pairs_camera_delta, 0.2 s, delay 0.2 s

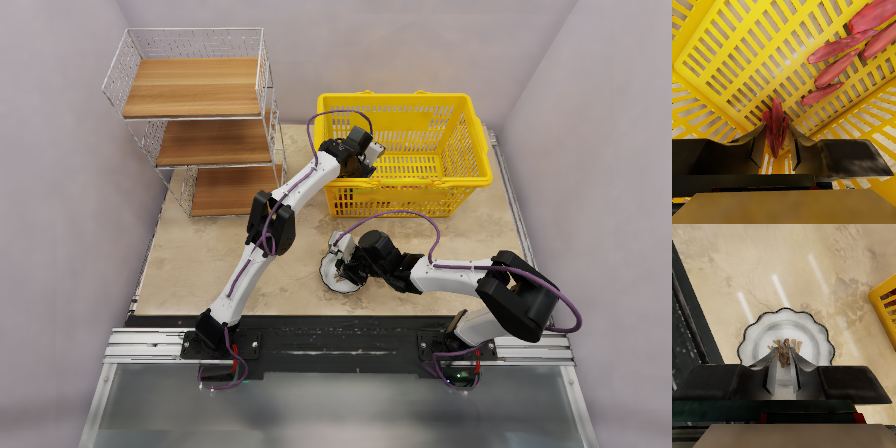R 19 128 974, -72 4 69, 39 -80 45, 21. L 54 -111 1094, 29 13 95, 77 57 -31, 34. Camera 957, 1 -48 -88

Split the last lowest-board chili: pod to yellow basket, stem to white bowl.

R: position x=+13 y=-14 z=-36 rotation rx=+1.1 ry=-1.1 rz=-0.2 grip=+1 | L: position x=+19 y=-28 z=-18 rotation rx=+5.9 ry=+5.0 rz=-2.8 grip=+1
